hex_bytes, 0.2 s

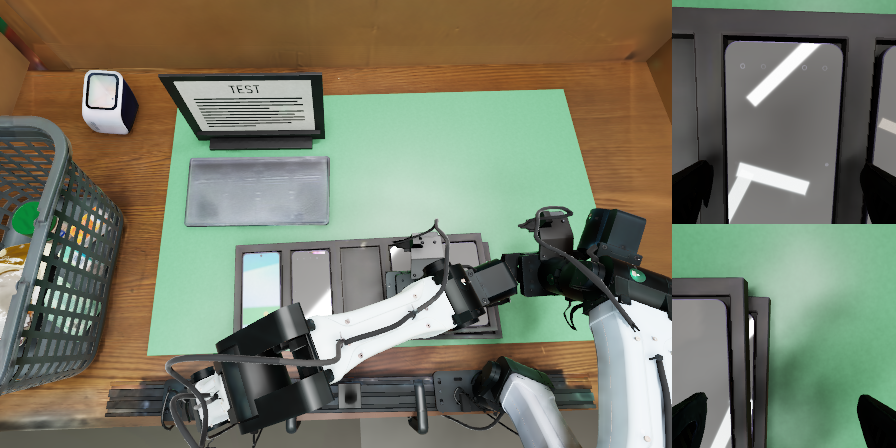R 341 674 152, -1 94 33, 100 0 5, 89. L 153 718 132, -2 94 34, 100 0 6, 90. Camera 791, 0 94 33, 100 0 0

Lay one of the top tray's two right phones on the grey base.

8008008008008008001138008058058008008000C7
